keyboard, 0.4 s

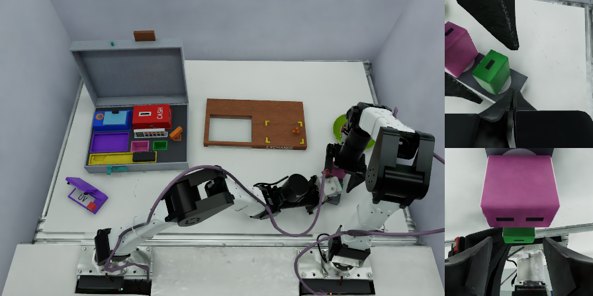R 348 902 382, -8 97 -24, 95 0 -31, 61. L 327 931 350, 95 25 20, 21 0 -98, 0. Camera 976, 0 87 49, 100 0 0

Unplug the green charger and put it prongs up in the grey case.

R> f6 s1 L> d1
